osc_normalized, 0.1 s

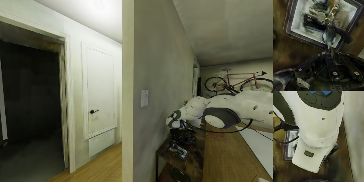R 596 -393 39, -1 -1 -100, 95 31 -1, 9. Camera 364 477 643, 69 -72 -6, -73 -69 1

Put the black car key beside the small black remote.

[-0.001, 0.000, 0.032, 0.000, 0.000, 0.000, 0.99]
